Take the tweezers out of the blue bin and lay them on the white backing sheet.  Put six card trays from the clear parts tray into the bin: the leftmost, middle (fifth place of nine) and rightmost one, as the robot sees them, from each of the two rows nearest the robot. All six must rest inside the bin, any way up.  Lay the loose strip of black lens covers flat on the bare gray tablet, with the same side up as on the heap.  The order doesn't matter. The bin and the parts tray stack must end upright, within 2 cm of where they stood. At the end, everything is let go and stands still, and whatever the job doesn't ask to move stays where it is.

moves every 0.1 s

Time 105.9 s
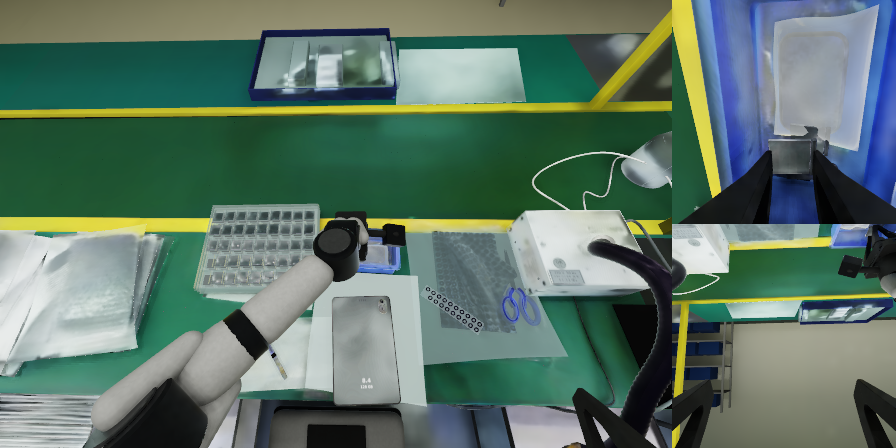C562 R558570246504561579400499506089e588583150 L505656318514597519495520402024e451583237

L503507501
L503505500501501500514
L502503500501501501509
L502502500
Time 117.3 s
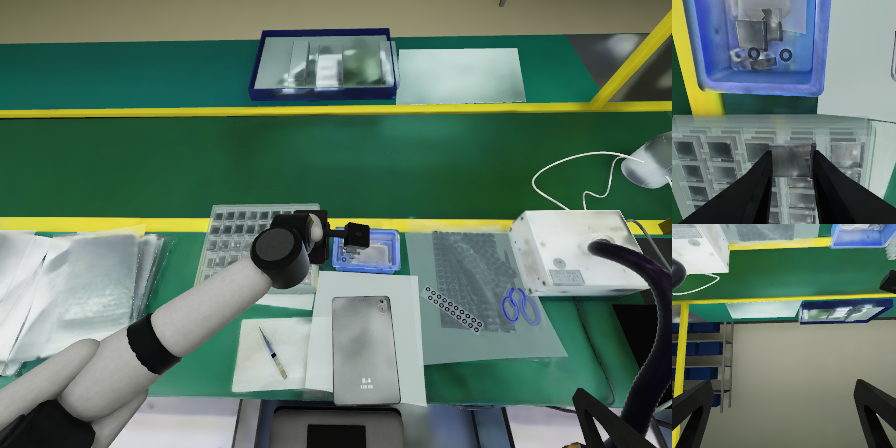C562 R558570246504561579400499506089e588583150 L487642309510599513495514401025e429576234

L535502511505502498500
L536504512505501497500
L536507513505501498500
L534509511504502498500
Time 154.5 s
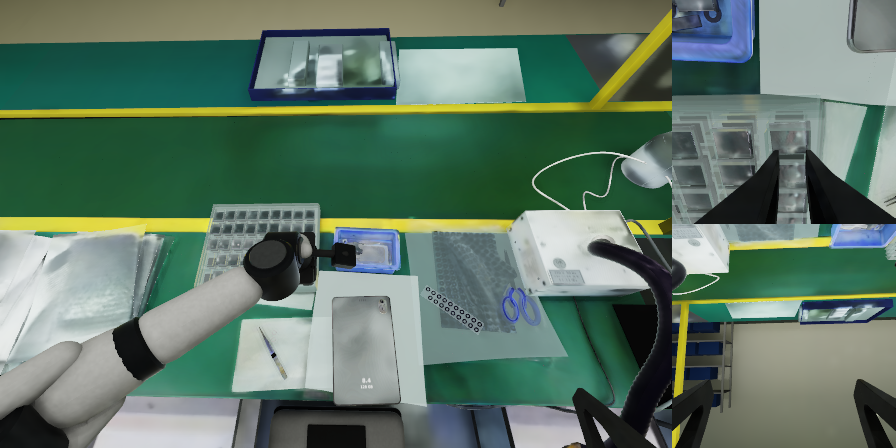C562 R558570246504561579400499506089e588583150 L477650299504600500500500400016e425572233

L500506500
L501506499500500501500
L501506500
L500505500500500501500
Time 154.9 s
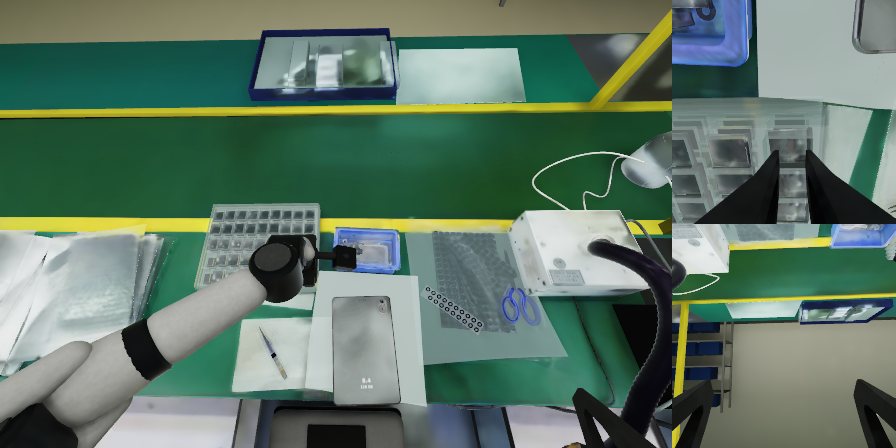C562 R558570246504561579400499506089e588583150 L477652299503600500499500400016e426573233

L500504500
L501503500500500501500
L501502500
hold
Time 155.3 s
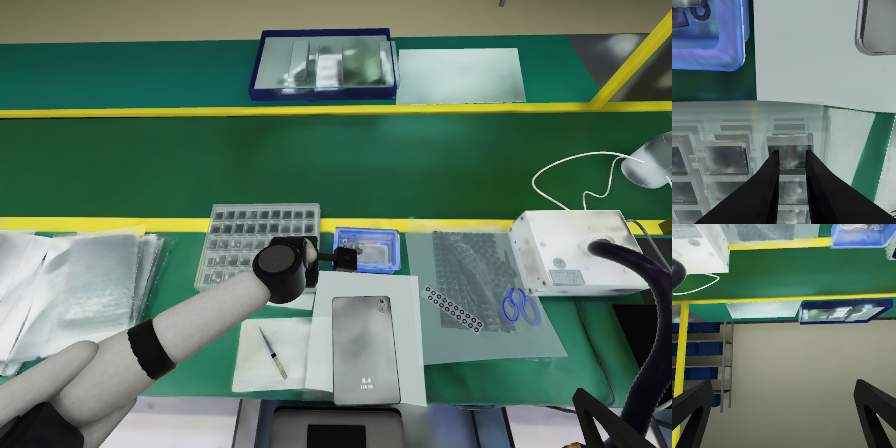C562 R558570246504561579400499506089e588583150 L478653299502600500499500400016e427574234

hold
hold
hold
L500500500500499500511
L500500500500499500511
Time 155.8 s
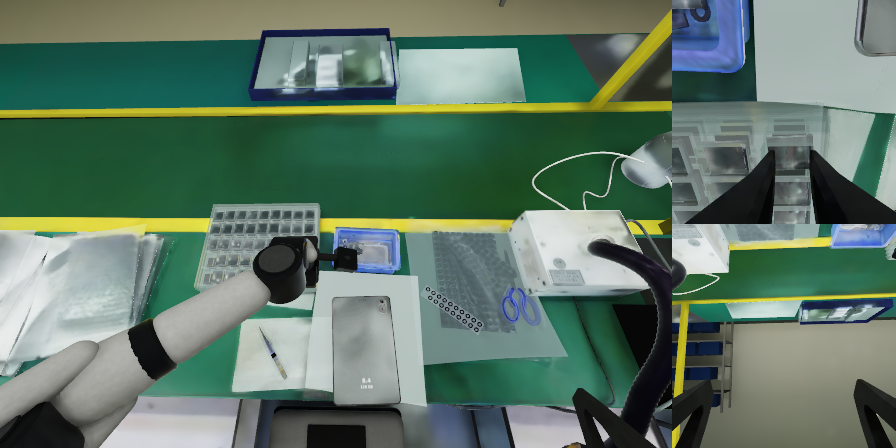C562 R558570246504561579400499506089e588583150 L478653299502600500499500400024e427574234

L500500500500500500506
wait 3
L500501500
L500502501
L500503501
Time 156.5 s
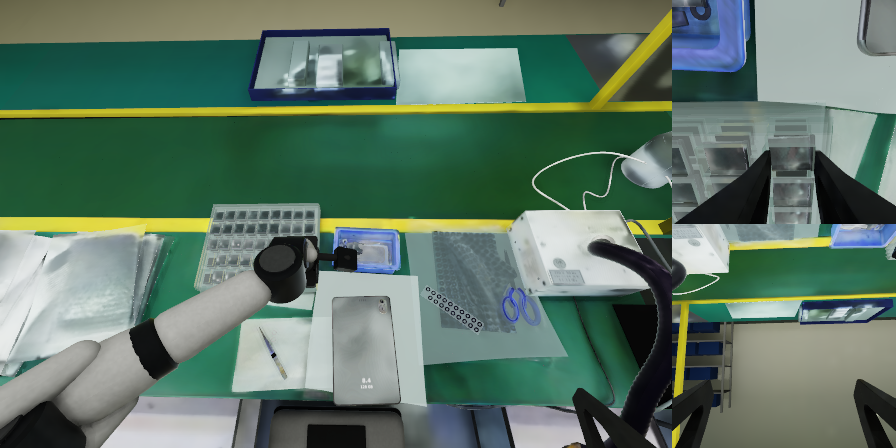C562 R558570246504561579400499506089e588583150 L478654299501600500499500400026e427574234

L500504500
L500503499500500501500
L500504499
L501502500
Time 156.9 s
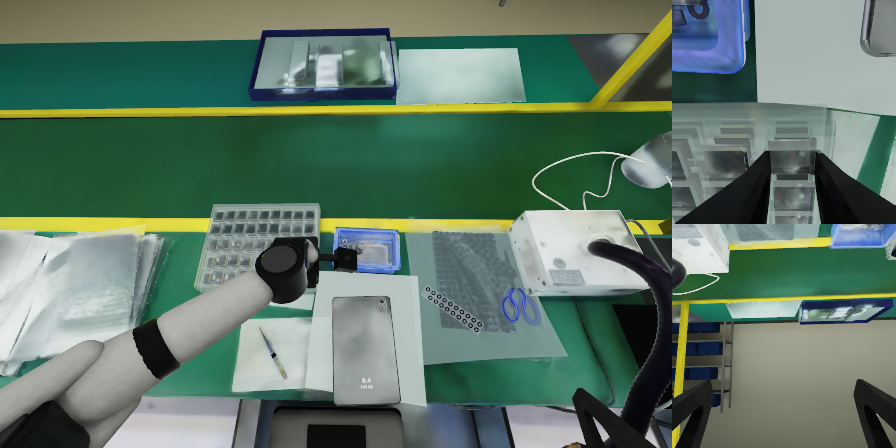C562 R558570246504561579400499506089e588583150 L478655299501600500500500400027e428574234

hold
L500501499500500500495
L500501499500500500495
L501501500500501500495
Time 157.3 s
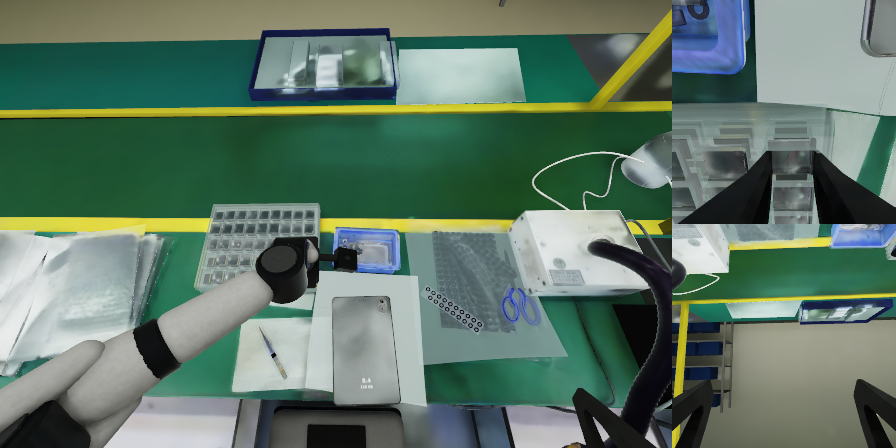C562 R558570246504561579400499506089e588583150 L478655299501600500500500400025e428574234

L501501500500501500495
L500501500500500501495
L499499500500500500508
L500496501
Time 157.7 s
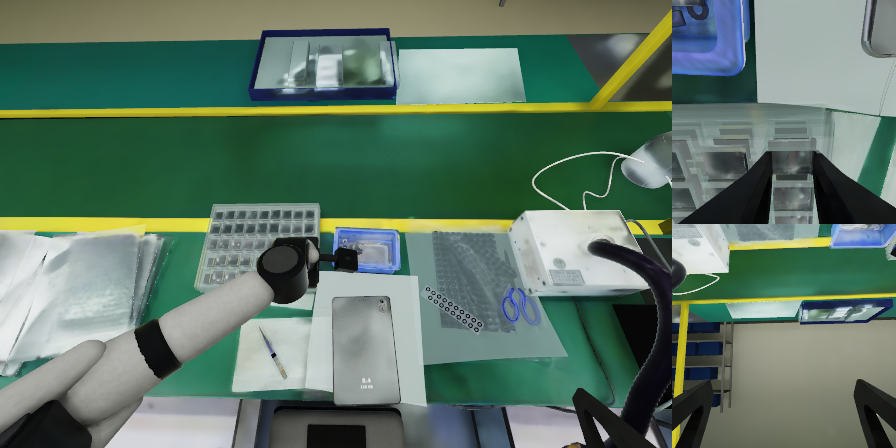C562 R558570246504561579400499506089e588583150 L478655299500600500499500400025e428574234

L500493500
L499489501
L500490501
L500493501
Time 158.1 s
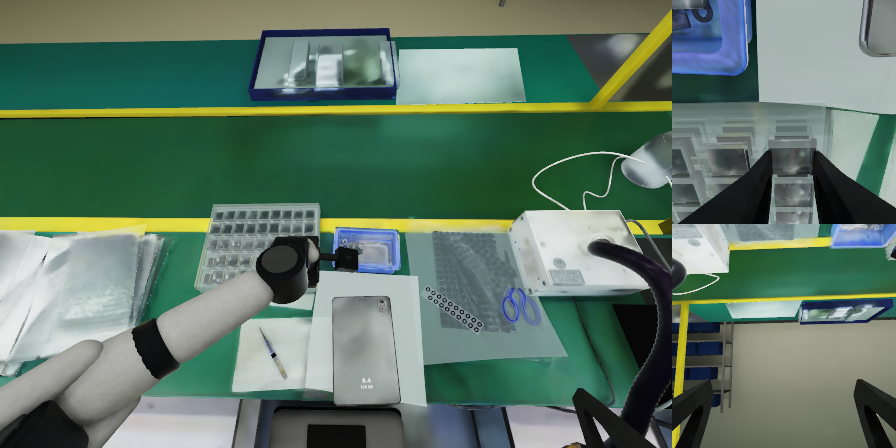C562 R558570246504561579400499506089e588583150 L478654299500600501499501400025e428574234

L499495500
L499496500
L499496500
L499496500
L499497500
L500498500
